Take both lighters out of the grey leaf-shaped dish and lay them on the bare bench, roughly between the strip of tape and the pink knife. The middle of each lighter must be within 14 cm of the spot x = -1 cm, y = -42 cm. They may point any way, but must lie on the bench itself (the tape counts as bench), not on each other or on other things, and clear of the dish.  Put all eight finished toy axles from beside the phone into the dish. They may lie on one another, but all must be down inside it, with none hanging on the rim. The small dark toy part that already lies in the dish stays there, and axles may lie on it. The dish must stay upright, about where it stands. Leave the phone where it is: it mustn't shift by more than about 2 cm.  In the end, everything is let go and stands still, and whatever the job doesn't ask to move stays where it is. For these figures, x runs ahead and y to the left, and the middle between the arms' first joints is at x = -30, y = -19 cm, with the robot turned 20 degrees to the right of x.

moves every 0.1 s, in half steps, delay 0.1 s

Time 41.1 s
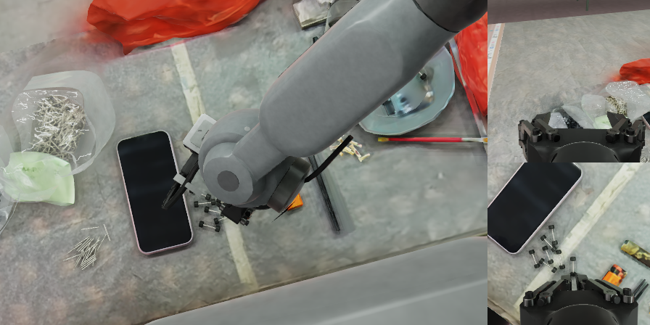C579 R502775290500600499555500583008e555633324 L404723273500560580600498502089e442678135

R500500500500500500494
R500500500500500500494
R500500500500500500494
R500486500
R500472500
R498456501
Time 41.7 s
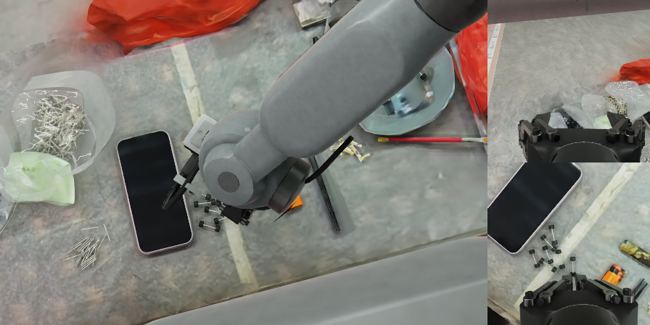C579 R503774290500600499555500583007e555632324 L404723273500560580600498502089e442678135

R499448504e528472498
R499466504e523484498
R497488503
hold
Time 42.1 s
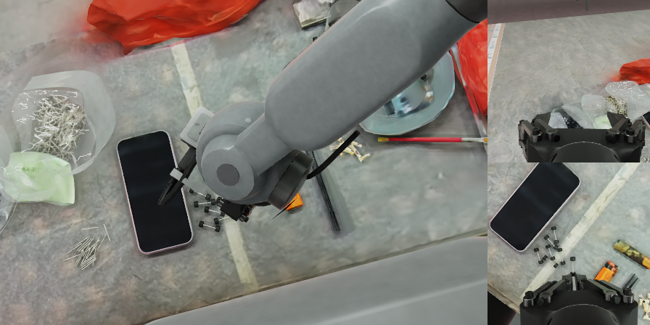C579 R502767290500600500555500583007e559627324 L404723273500560580600498502089e442678135

hold
R519498512
R540496526
R558496536
R564496539
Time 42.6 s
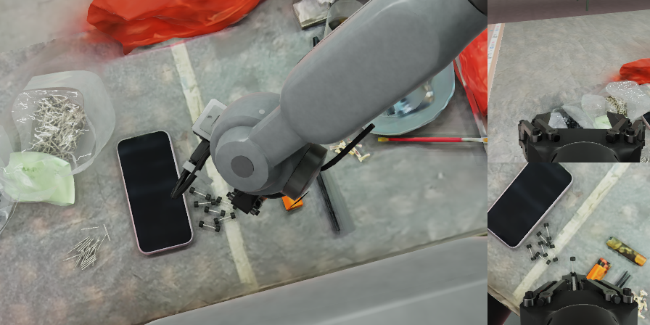C579 R507767293500600500555500584007e563626323 L404723273500560580600498502089e442678135

R565496540
R565496542
R565496542e546462484
R565496542e538458484
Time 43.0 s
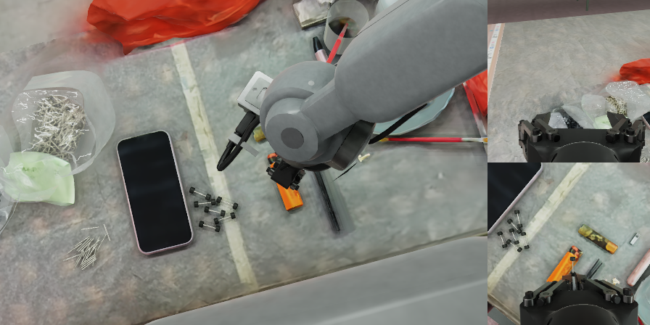C579 R519766300500600499555501584007e575621321 L404723273500560580600498502089e442678135

R566496546
R566498546
R566498544
R565498542e524464482
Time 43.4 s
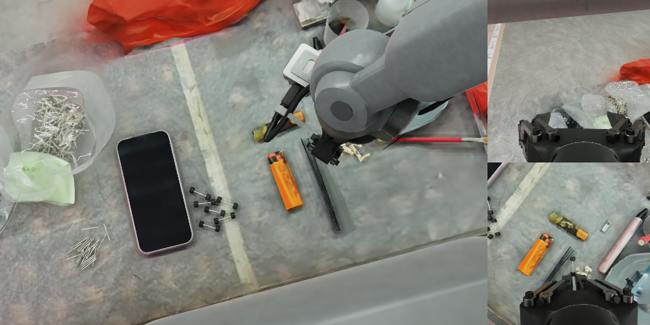C579 R531766308500600499554501584007e583615318 L404723273500560580600498502089e442678135

R565500542e513462485
R568500547
R566500546
R566500544
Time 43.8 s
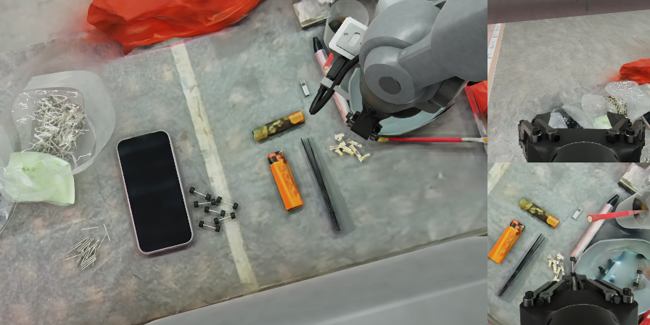C579 R541766314500600499555501584007e587610315 L404723273500560580600498502089e442678135

R564502544e507476490
R563502541e498476493
R544500529
R535506525
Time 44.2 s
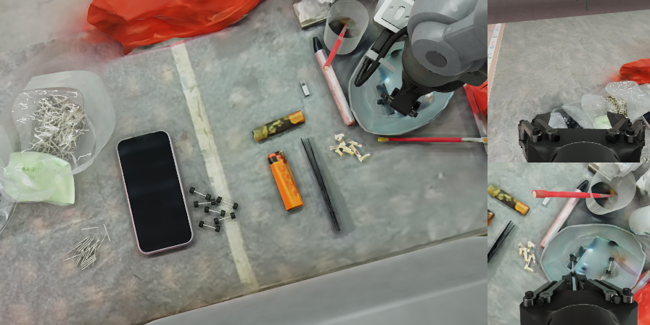C579 R554767323500600499555501583007e590606312 L404723273500560580600498502089e442678135

R531510522
R537512523e495500503
R525510514e491498504
R516514509
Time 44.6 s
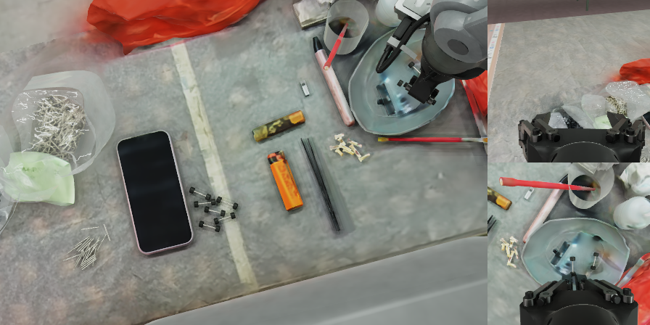C579 R560768327500600500556500583007e591606312 L404723273500560580600498502089e442678135

R508518507
R506520502
R503516503
R501512502
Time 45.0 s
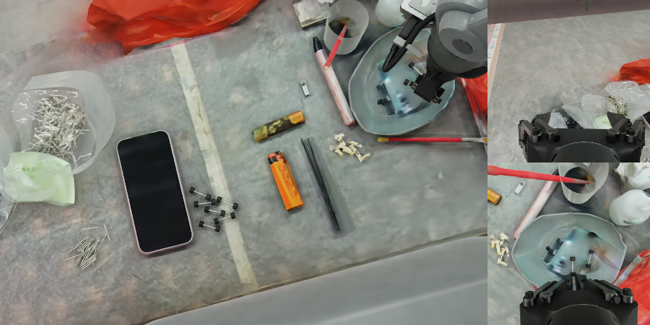C579 R562771328500600500556500583007e590608313 L404723273500560580600498502089e442678135

R501510502
R499512502
R501512502
R499508502
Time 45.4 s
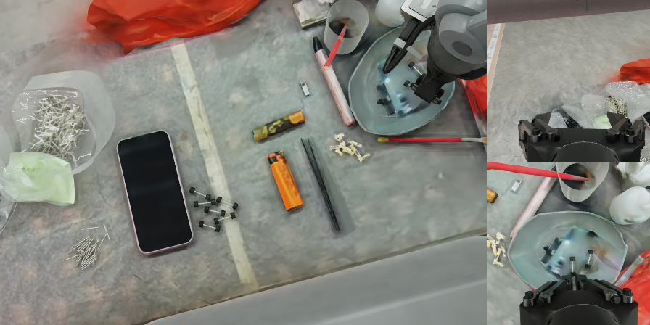C579 R563773328500600500556500583007e589610314 L404723273500560580600498502089e442678135

R499504502500500500514
R498502501500500500510
R498502501500500500507
hold
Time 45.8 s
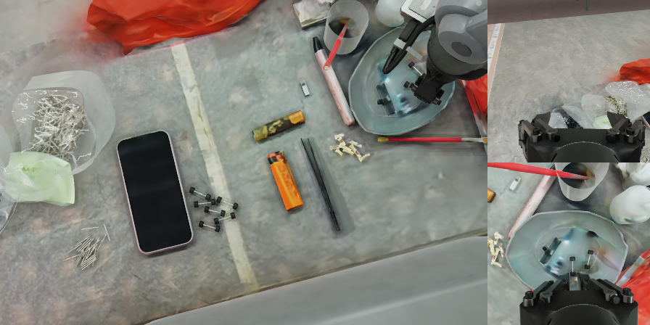C579 R563774328501600500556500583016e589610314 L404723273500560580600498502089e442678135

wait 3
R495476496501496502500
R492454493501494502500
R472456481501494504500
R455472470501494502500
